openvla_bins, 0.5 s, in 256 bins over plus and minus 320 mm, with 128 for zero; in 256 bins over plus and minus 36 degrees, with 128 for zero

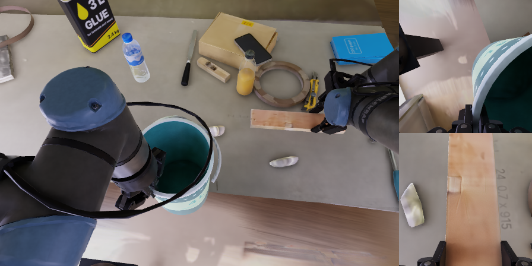R 353 -36 762, -35 40 84, 13 -87 47, 60. L -101 120 518, 6 49 87, 47 -78 41, 9. Camera 759, -5 -49 -87

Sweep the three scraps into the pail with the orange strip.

141 146 137 129 128 125 58 163 168 110 129 125 125 0
